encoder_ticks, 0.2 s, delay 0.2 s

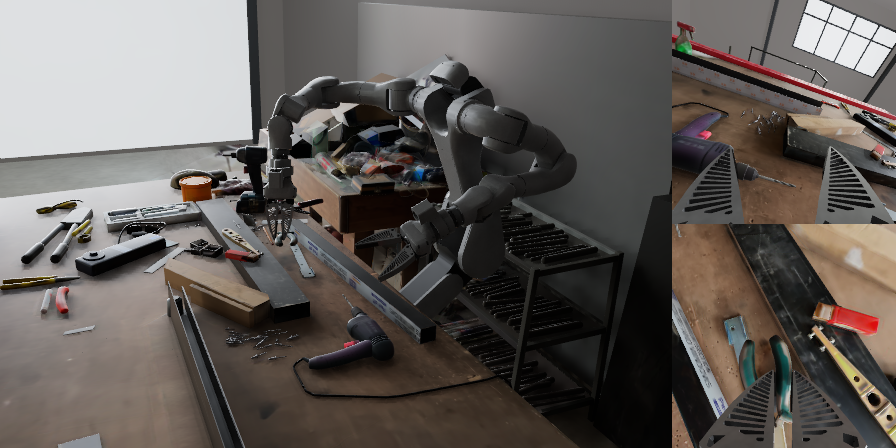R joints 18 -63 -91 -118 61 -69 29, 479 -167 89, 11 26 -96, 90 -43 -1, 20. L joints 142 -17 -10 -167 -18 30 -12, 353 252 152, 93 -3 -37, 10 -94 32, 119. Camera 977 1679 822, -33 -88 -34, -94 35 0
2253,1331,1016,708,2737,1258,2381,20,3660,1851,1933,153,1847,2395,1908,119

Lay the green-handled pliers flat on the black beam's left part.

2257,1329,1016,708,2736,1261,2381,10,3660,1851,1933,153,1847,2395,1908,118
